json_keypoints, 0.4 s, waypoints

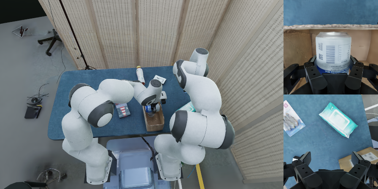R 424 -390 304, 0 1 -100, -95 31 0, 85. L 343 -152 129, -1 0 -100, -99 -11 1, 61. Camera -197 -32 1198, 53 -4 -85, -4 -100 1
{"right": {"points": [423.5, -390.8, 423.9, 473.7, -406.7, 303.9, 374.1, -373.6, 303.8]}, "left": {"points": [343.5, -152.1, 248.7, 302.5, -156.3, 129.0, 383.0, -147.2, 128.5]}}

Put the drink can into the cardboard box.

{"right": {"points": [423.5, -390.9, 423.9, 473.8, -406.7, 304.0, 374.1, -373.7, 303.9]}, "left": {"points": [349.3, -152.5, 202.7, 328.6, -154.9, 82.7, 369.4, -150.2, 82.6]}}
